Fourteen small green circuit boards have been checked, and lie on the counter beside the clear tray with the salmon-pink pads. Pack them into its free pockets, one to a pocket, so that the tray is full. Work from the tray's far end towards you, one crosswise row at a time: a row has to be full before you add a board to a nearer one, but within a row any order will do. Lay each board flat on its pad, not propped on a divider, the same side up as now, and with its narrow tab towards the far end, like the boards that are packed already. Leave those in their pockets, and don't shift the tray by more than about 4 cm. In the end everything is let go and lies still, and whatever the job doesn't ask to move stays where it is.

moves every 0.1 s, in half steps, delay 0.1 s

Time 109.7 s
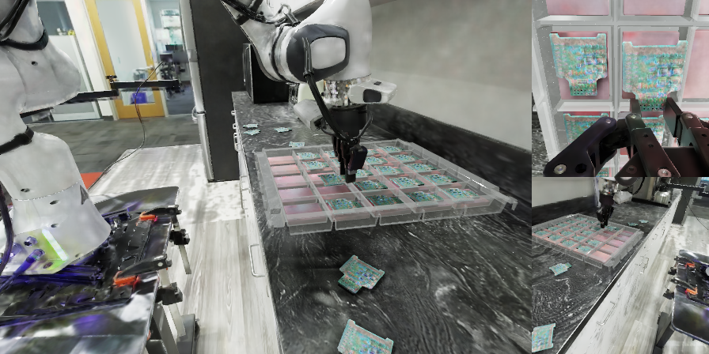C527 R544572384511599501488500599029e440445356

R501548503498506503490
R507538504499506502490
R510526507500506500490
R513518506500506500490
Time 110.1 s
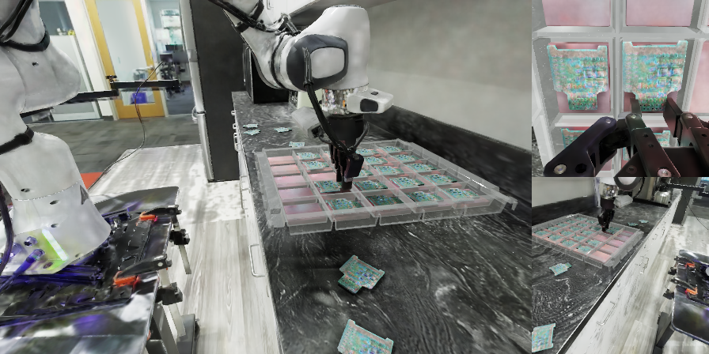C527 R542576383509600500488501599029e442446355

R513512506500506500490
R513512506500506500490
R513512506500506500490
R514512507
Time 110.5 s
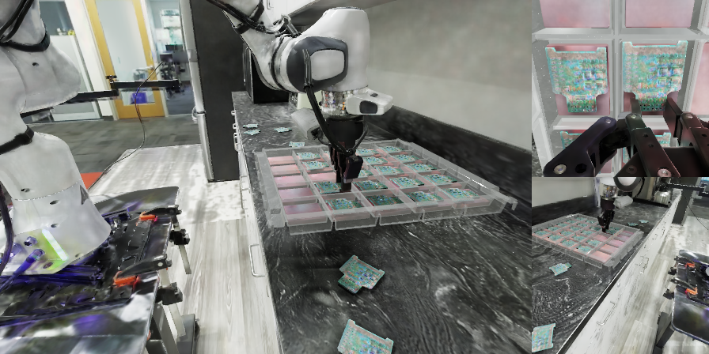C527 R542577384509600500489501599029e442447355

R513510506
R511506502501502498514
R506502499501502498507
R502498497498500499507
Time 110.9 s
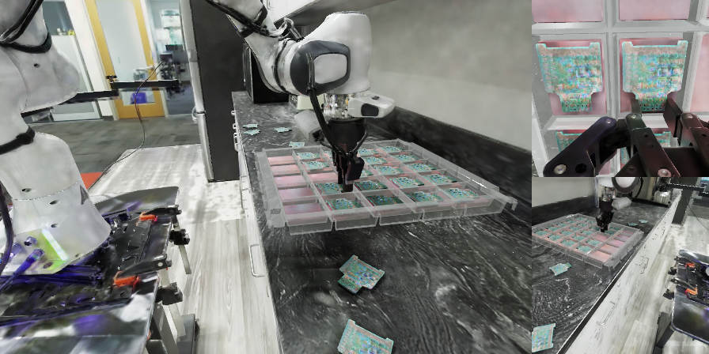C527 R544578385509600500491500600035e444448356

R499496497
R496474499
R493454500
R491440499
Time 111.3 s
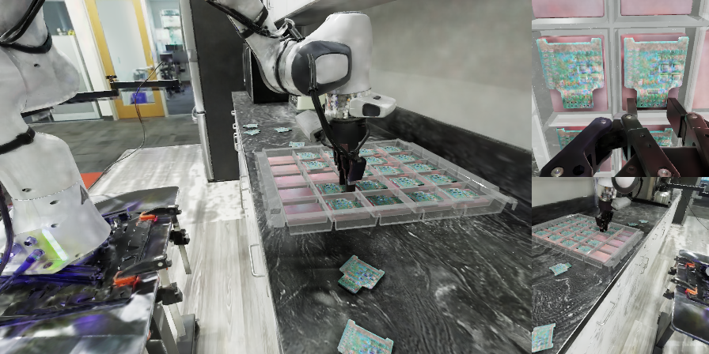C527 R545578384510600500491501600036e444448356

R493426500
R487432516502512501519
R477444531502522504519
R462466566502546504517
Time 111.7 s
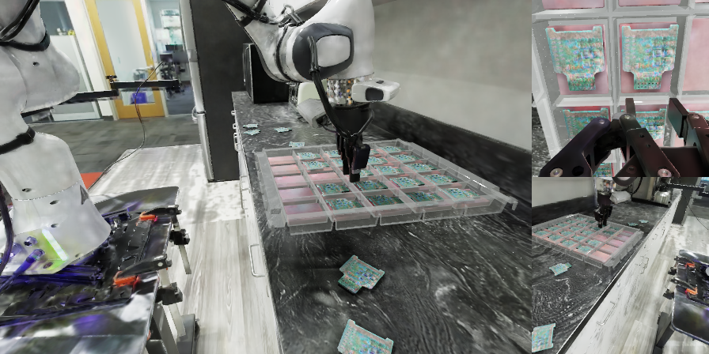C527 R546569386512599499495502600048e441445358

R451480597501564506507
R441488629501586506500
R438488641499598504500
R453486601498576503500
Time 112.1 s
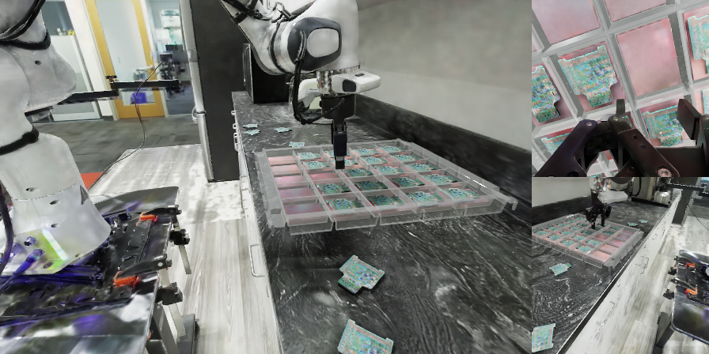C527 R542569401510599498527499596055e440445363

R456486600498580503500
R458486604498592503500
R455490623498608503500
R452494646498614503500
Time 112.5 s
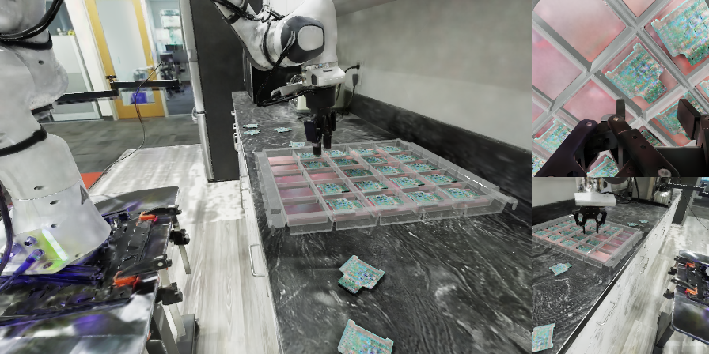C527 R535567420508599494567499574055e439445373

R450502659498616503500
R452510660499616504500
R458522647501610506500
R464532634503602507500e519558587
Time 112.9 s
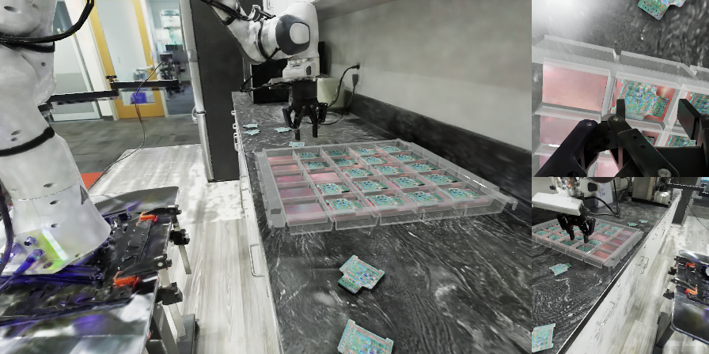C527 R526566447505599490598497518055e440449386

R476542602502580508500e522556572
R484546576502560508500
R490534544502536508500
R495520518502520508500
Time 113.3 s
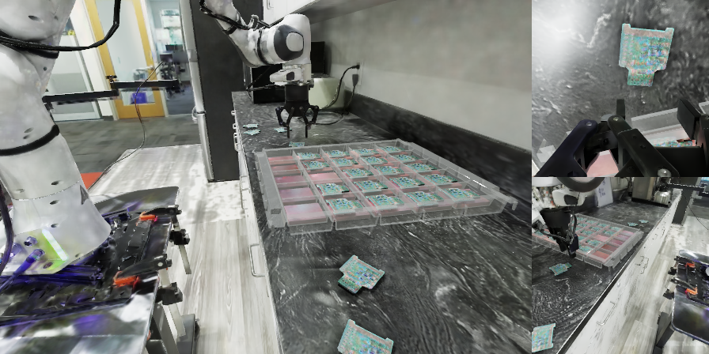C527 R524572461502599489599497486055e441455395

R495506504502512508500
R493498500502506508500
R487496501502504508500
R487498501501502506500
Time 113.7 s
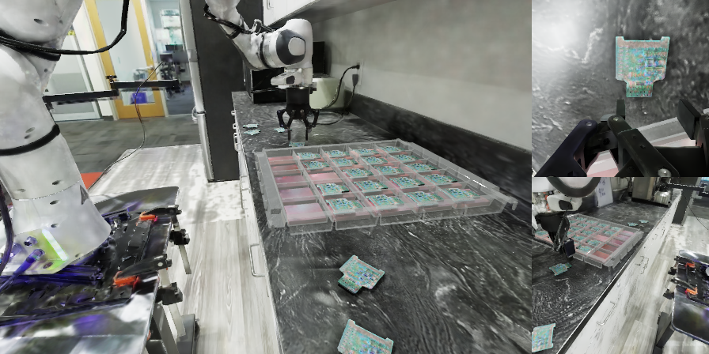C527 R524573462500599489598498480055e443458397

R490500501
R493502500
R496502499
hold
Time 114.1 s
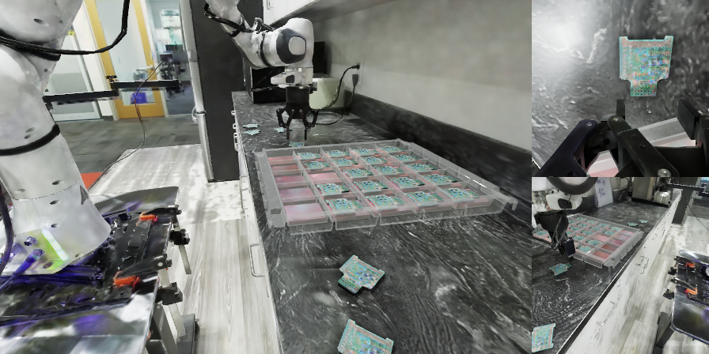C527 R523573462498599490598500478055e443458397

hold
R499524502
R499546504
R501554503
R504554505
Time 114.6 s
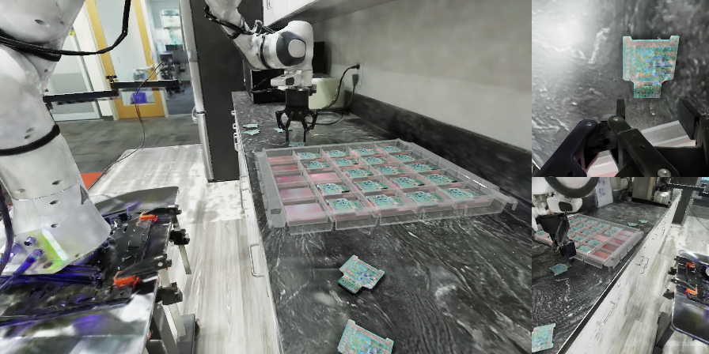C527 R522576462497599489598501478055e443459397

R509536504
R511518502
R511506502
R512500500
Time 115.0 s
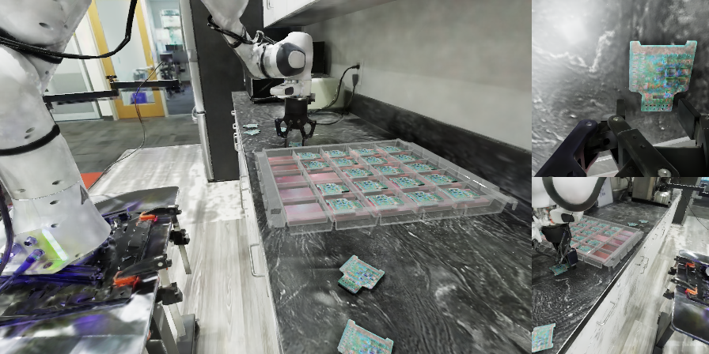C527 R521582462495599489598502479055e445461398

R512500500
R512500500
R512500500
R512500500
R508500498501498496460e492498509
R505500496499498497460e491498511
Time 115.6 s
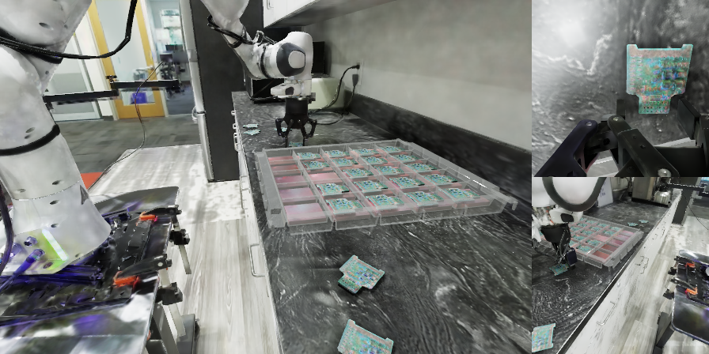C527 R522582463497599490598501479054e445461399

R501500498500498500460
R494500501502500501460
R494502498501500503467
R495500497501500503471
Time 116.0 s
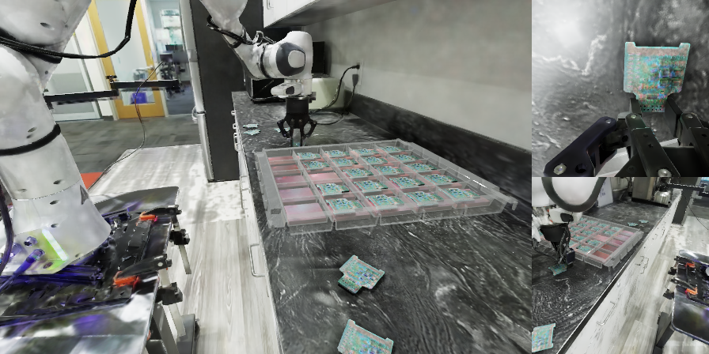C527 R523581463498599490598500479029e444461400

R495472497499500502471
R495442497499500502471
R495420497
R495404497
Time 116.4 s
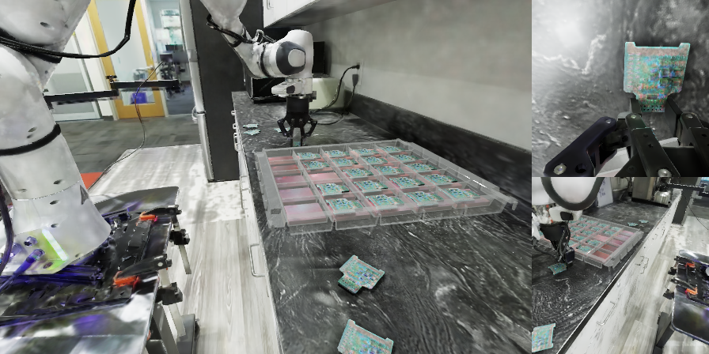C527 R524580463498600490598500479029e443460399

R498416484499490502490
R500434474499480502490
R509460443499456502490
R514476416498436503490
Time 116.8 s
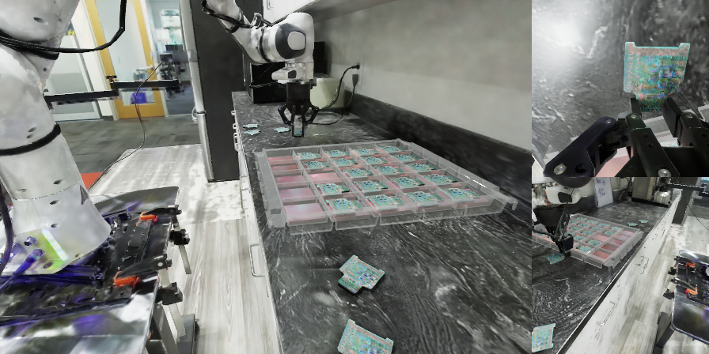C527 R524569462499600491599500486029e441456397

R524484387497412501490
R533486371498396499490
R531484365498388499490
R530480364498384499490e479452426
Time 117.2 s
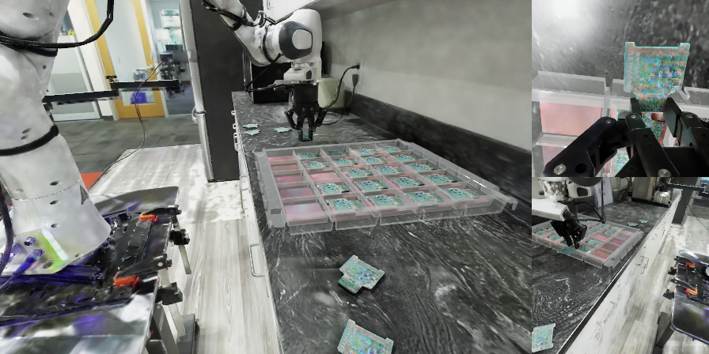C527 R530569446502600491596501530029e441452390

R528478367498382496490e476454427
R528478370498380496490
R525480371498378496490
R527484372498378496490
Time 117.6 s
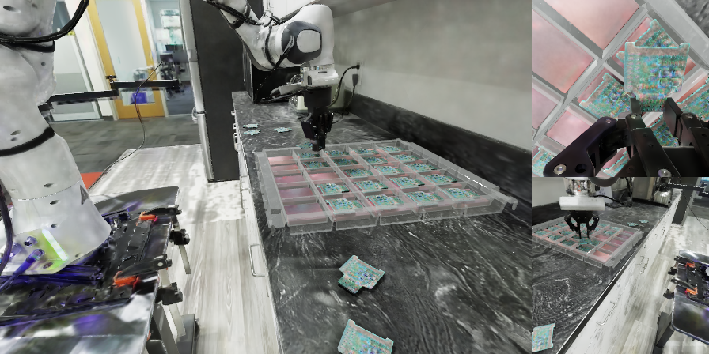C527 R536569426507600494562501579029e440447380

R526492381499388494490
R525498392499396494490
R518504421498418496490
R512508448499438497490
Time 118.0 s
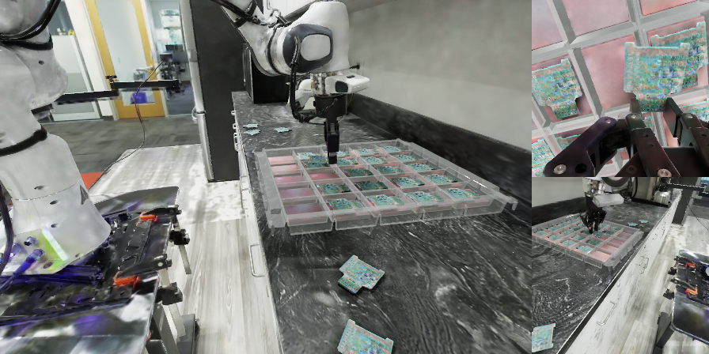C527 R541571404510599499505500600029e440445369

R506502480499462497490
R504496501501478498490
R505492511501490498490
R507490512501494498490
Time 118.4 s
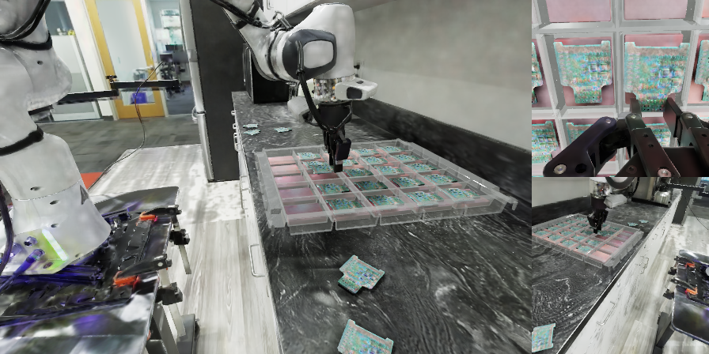C527 R541573401510599501490500600029e441445366

R507490507
R509490504
R509492501
R510492499
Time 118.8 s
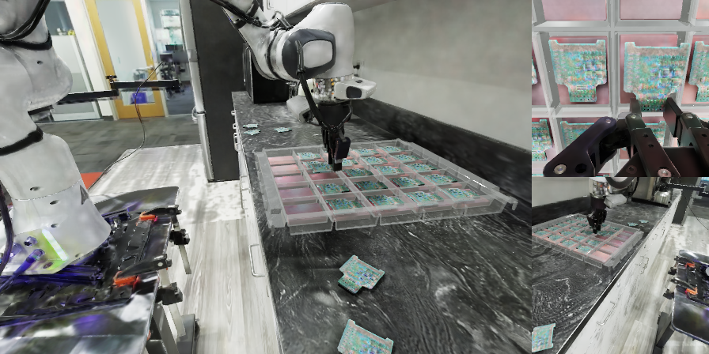C527 R541572402511599502489500599029e441445366

R508494498
R506496499
hold
hold
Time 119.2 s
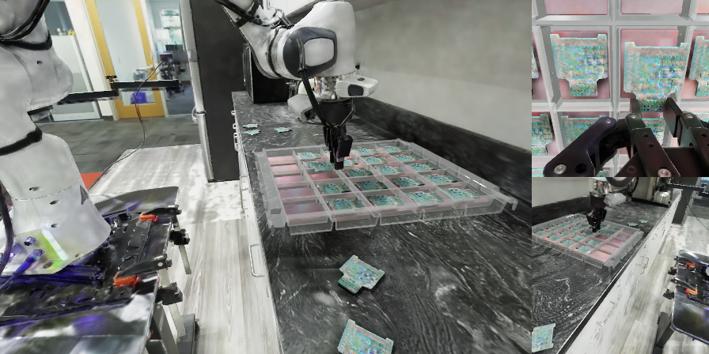C527 R542571402511599502489500599029e441445365

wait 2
R497520501
R497536501501498503490
R494544501
R497544501
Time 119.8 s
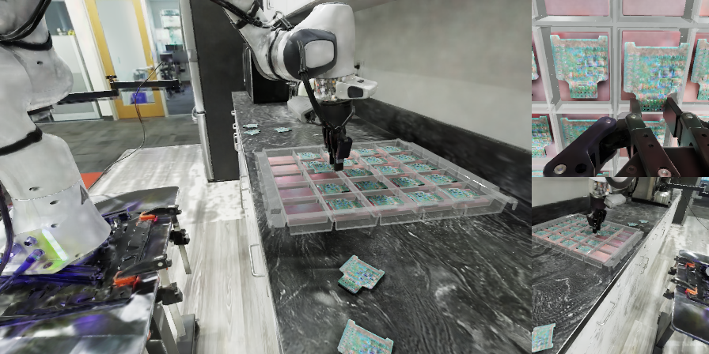C527 R542573402511599501488500599029e441446365

R502532501
R504518501
R506508499
R506504499
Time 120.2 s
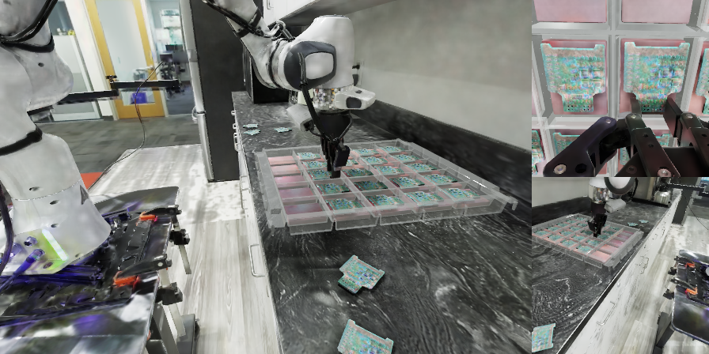C527 R541578402509600502487499599029e443448365

R507502497
R506502499
R504504498
R504504498
R501504498499500502514
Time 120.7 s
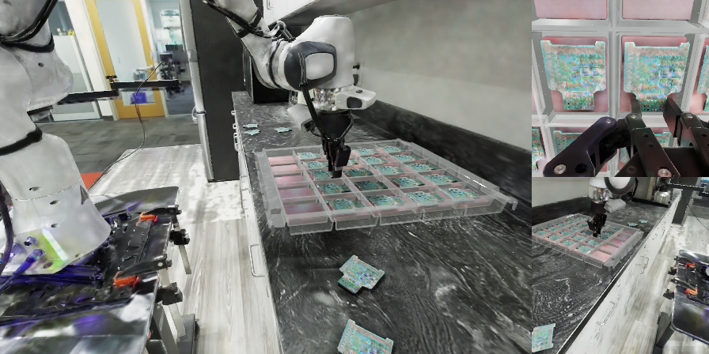C527 R542577402510599502487499599029e444448365

R500502500499500502507
R501500503499500502507
R501498503
R497476501
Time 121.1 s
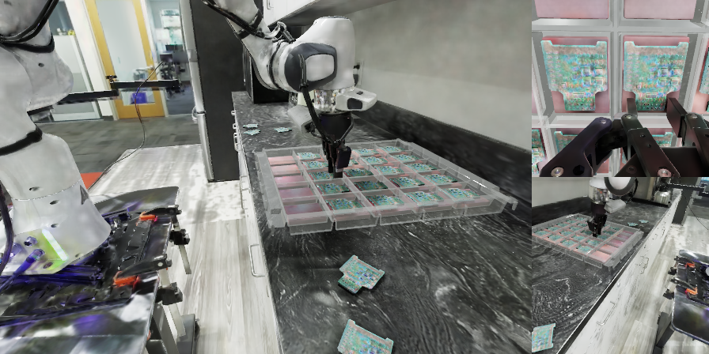C527 R542578402510599502487499599036e444448365

R493456500
R494442498
R491432499
R486436517499500502519
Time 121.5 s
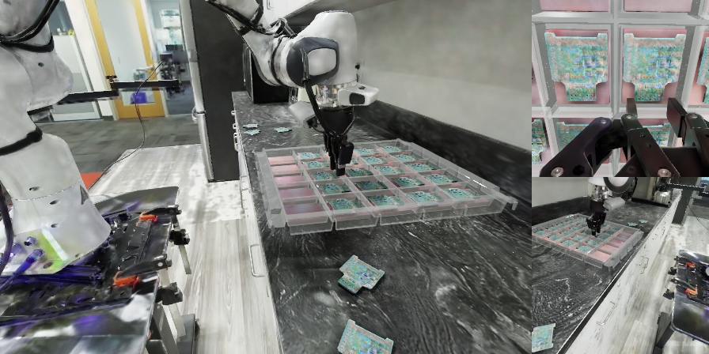C527 R543574402511599501487500599036e443447365

R480448535502498501519
R470466571502498501517
R463480600502498501507
R459488636503498499500
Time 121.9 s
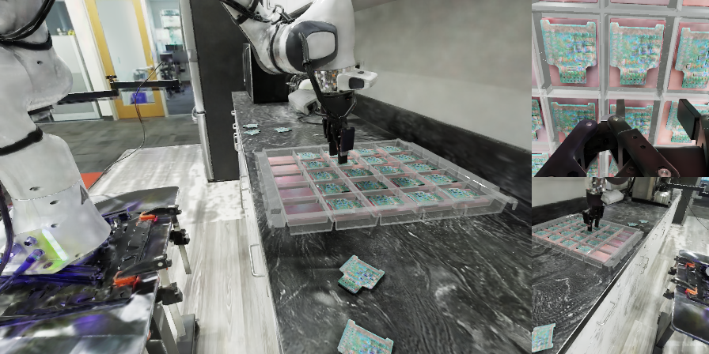C527 R543568408513599501485500599055e440445367

R457490656501496498500
R463492665501496496500
R468496668501496496500
R474500667501496496500
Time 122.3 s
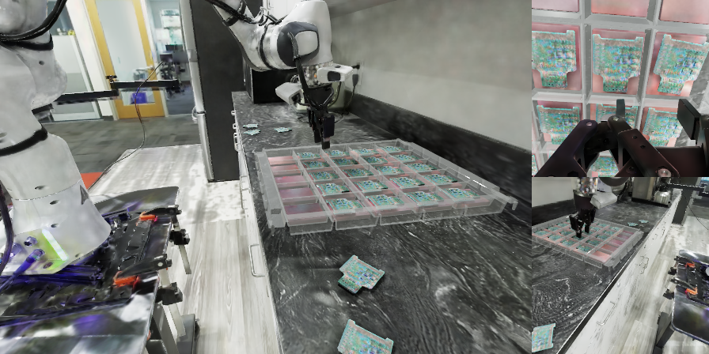C527 R536567435515599503480500598055e440446376

R478502665501496496500
R479504666501496496500
R480504664501496496500
R481504667501496496500
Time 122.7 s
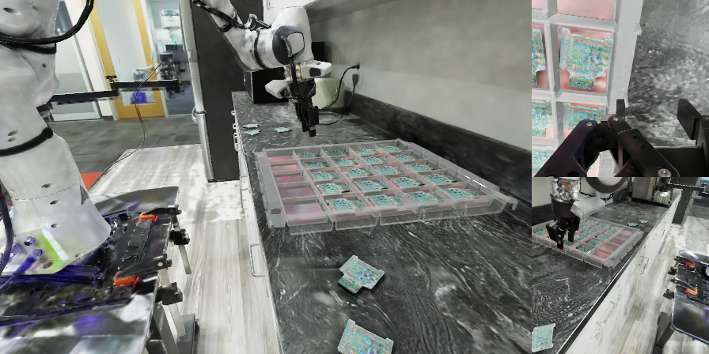C527 R532566458519598505476500597055e441450384

R484504667501496496500
R485506668501496496500
R487506669501498496500e508576596
R489510670499498494500e505588601
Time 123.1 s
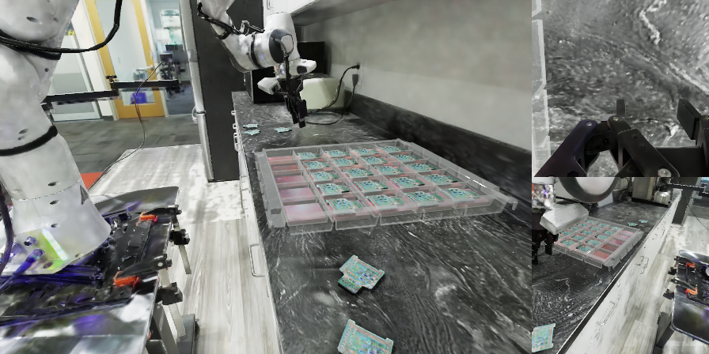C527 R527566484522597507472499596055e443457396

R489512670499498494500
R490520661501498496500
R496530648501498496500
R506538611
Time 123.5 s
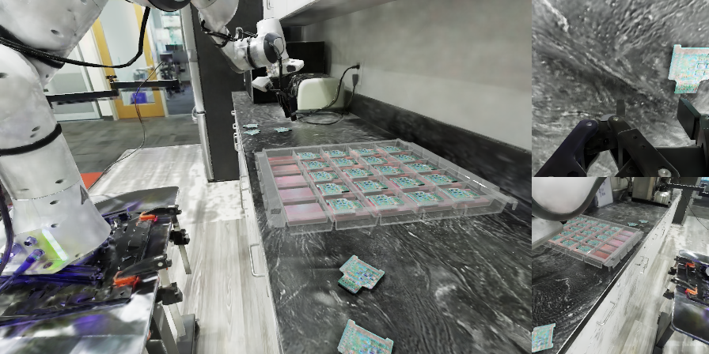C527 R522567512525596509467500594055e442471410

R510544583
R515534546
R517520521
R517506507
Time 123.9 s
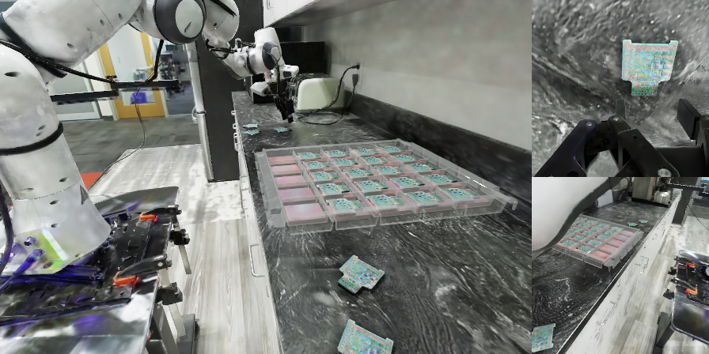C527 R522573522526596509466500594055e442481418

R513496499
R507494497
hold
R496502499
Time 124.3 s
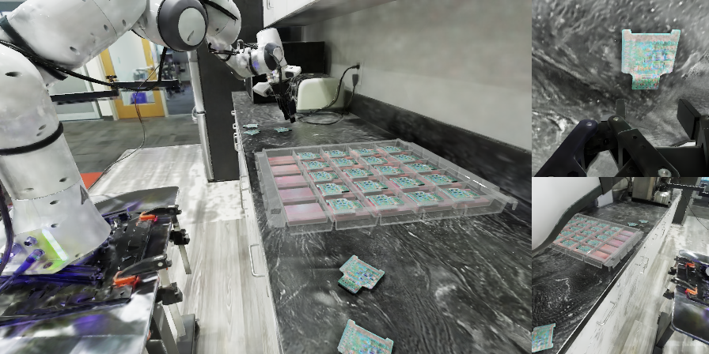C527 R524573523526596509468500595055e442485419

R494504501
R496506499
R497504501
R498500499
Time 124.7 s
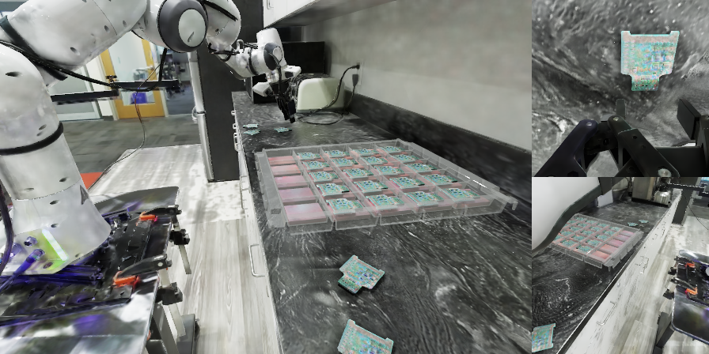C527 R523573523526596508468501595055e442485419

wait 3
R500518500
R502538501
R502546501
R505548503
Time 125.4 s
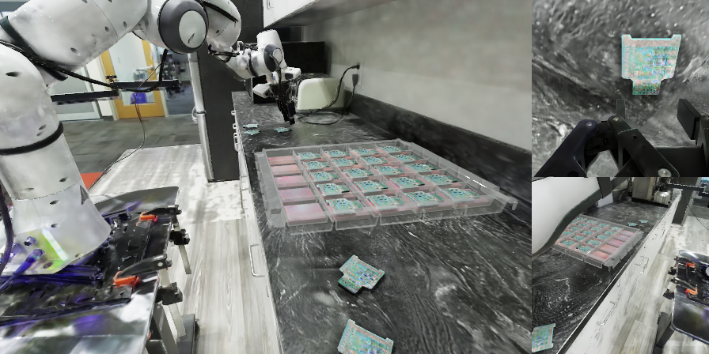C527 R523575522525597507468501595055e443486419

R507532504
R508518505
R508508503503498495500
R508502503503498495500
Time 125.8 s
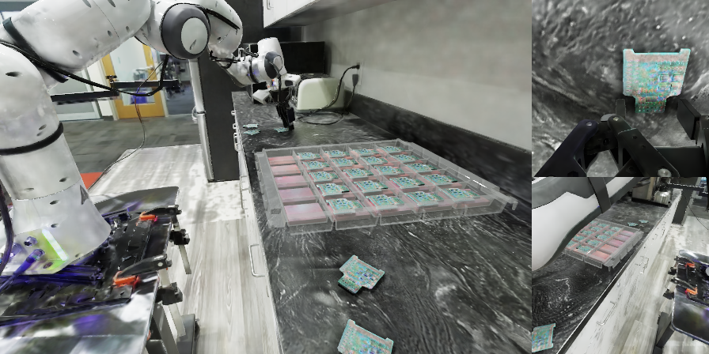C527 R522581522524597507469501595055e443489420

R506502502
R506504499
R506504499
R506506499
R506506499
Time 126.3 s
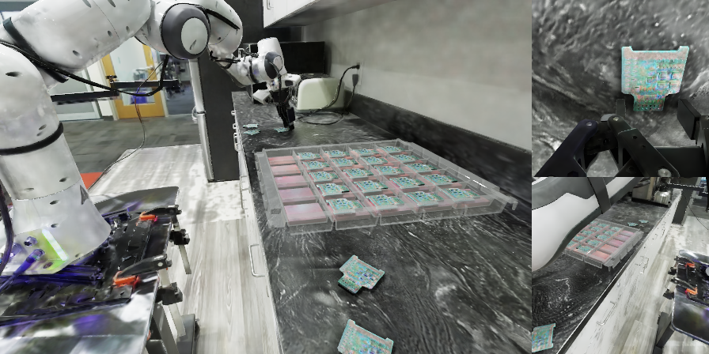C527 R523581522525597508468500595055e443489420

R504506498
R501502498501500498460
R499500497500500500460
R499496497500500500460
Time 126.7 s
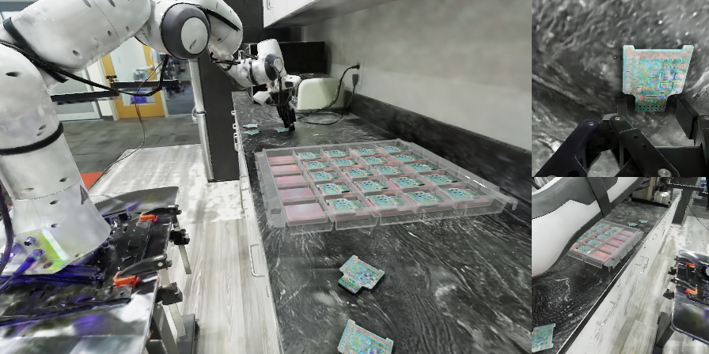C527 R524581523526596509468500595048e443489420

R498496496498500499460
R496498495499500502467
R495498497499500502471
R495474497499500502471
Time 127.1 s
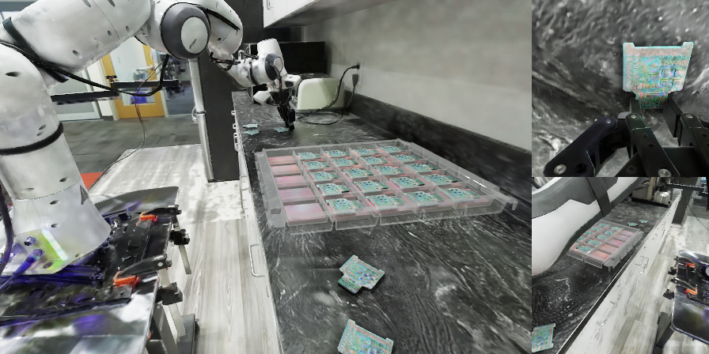C527 R524581523526596509468500595029e443488420

R495448497499500502471
R494428480
R490414460499502502490
R486424416498506503490
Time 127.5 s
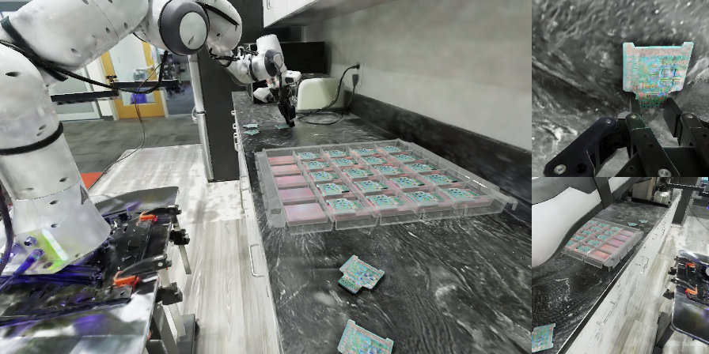C527 R525576522527596509468500595029e443485418

R478440380498508503490
R472460343499510504490
R466476315501512503490
R460484299501512503490
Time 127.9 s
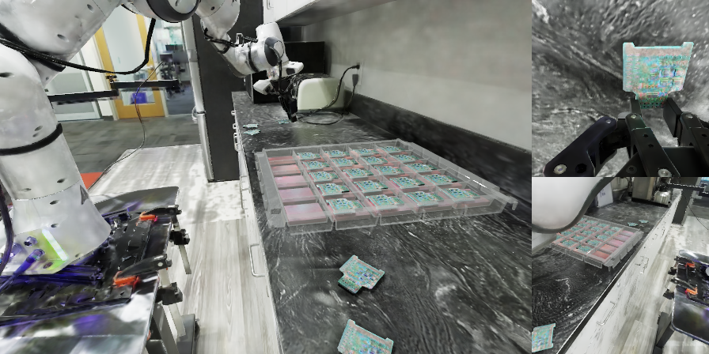C527 R525568508528596508472500596029e442469410

R452492289498512503490
R446494287499512502490
R451488295500512500490
R458480302501512498490
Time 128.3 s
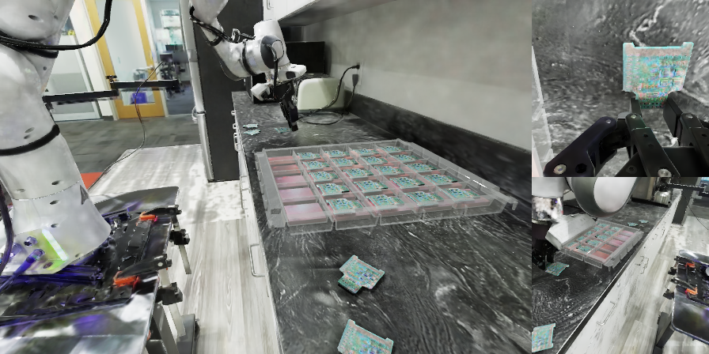C527 R522570478526596505479501598029e438453395

R462478307502512497490
R468482326502510497490
R472488345502508497490
R483494388
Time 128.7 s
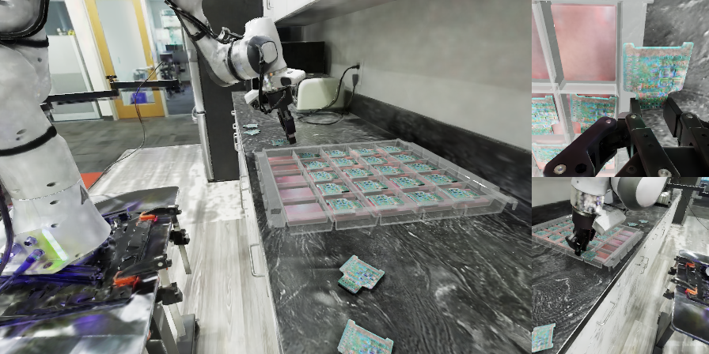C527 R517571444526596502489501599029e430441382

R490498424502498497490
R500492467502496494490
R509486494502494494490
R515480510502494494490
